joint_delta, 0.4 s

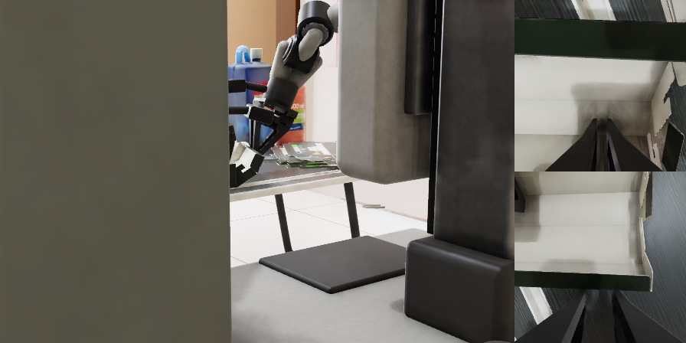R joints -35 42 -49 -98 13 45 -44, 467 -112 43, 9 40 -91, 93 -37 -7, 21. L joints -56 20 -83 -80 0 27 -50, 418 -1 15, -5 -18 -98, -93 36 -2, 8. Camera -611 626 247, 81 -56 -18, -57 -82 0

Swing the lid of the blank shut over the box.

R483475501500503531497501 L502499497502499500499499
